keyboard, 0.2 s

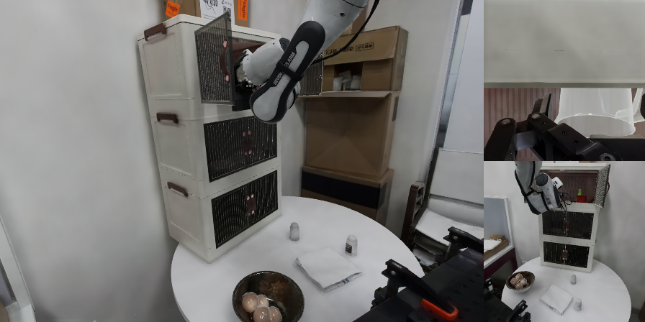R -118 10 858, -71 30 63, -66 1 -75, 87. Camera 612, -2 29 96, 100 5 0

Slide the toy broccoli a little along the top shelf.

> d35 r13 s9 i1 e2 l5 x9
